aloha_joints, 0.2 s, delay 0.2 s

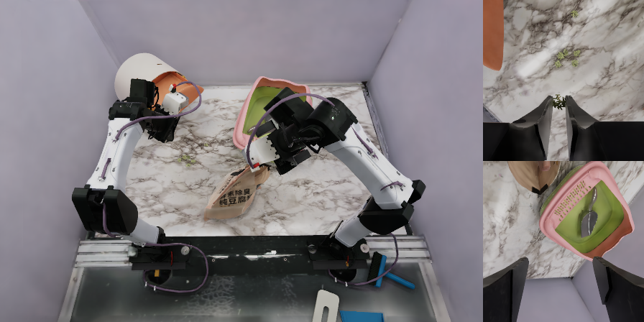R joints 51 89 116 -91 2 -74, 225 -98 326, 29 31 -90, 77 49 41, 80. L joints -4 87 86 -60 15 30, 341 259 216, 46 -28 -84, -60 -79 -7, 18. Camera -175 10 951, 49 1 -87, -1 -100 -2
[-0.075, 1.511, 1.508, -1.043, 0.267, 0.528, 0.20, 0.882, 1.554, 2.030, -1.590, 0.036, -1.289, 0.89]

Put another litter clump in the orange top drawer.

[0.085, 1.892, 2.149, -1.263, 0.361, 0.584, 0.00, 0.882, 1.554, 2.030, -1.590, 0.036, -1.289, 0.89]
